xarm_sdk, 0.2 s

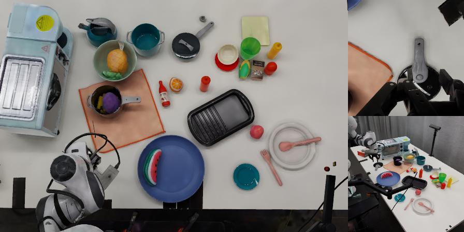R 367 216 108, 2 2 -100, -79 62 0, 47. Camera 302 -82 1384, 21 1 -98, 2 -100 0
arm.set_servo_cartesian([367.1, 216.4, 107.5, -179.9, 1.7, -128.0])
arm.set_gripper_position(459)

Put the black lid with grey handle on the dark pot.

arm.set_servo_cartesian([367.1, 216.5, 96.3, -179.8, 1.1, -126.5])
arm.set_gripper_position(465)
